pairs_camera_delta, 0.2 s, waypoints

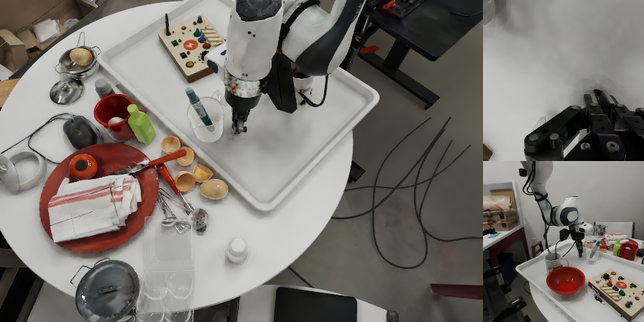R -13 -81 781, -11 47 88, 4 88 -47, 11. Camera 684, 0 -46 -89

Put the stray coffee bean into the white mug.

position x=+26 y=-55 z=-72 rotation rx=+0.3 ry=+0.4 rz=-0.3 grip=-11
